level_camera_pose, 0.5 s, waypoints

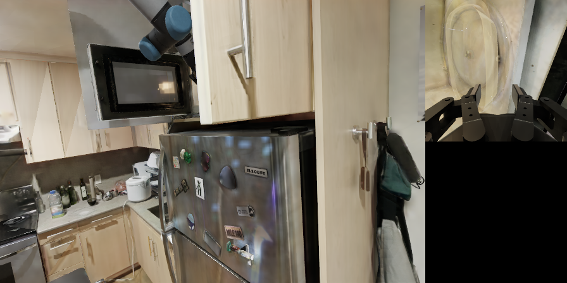R -4 -157 906, 42 73 54, -45 68 -58, 45. Camera -17, -1 11 99, 100 8 0
R499461477542573554455568442045

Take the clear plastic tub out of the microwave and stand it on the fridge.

R509470484542573554455568443032
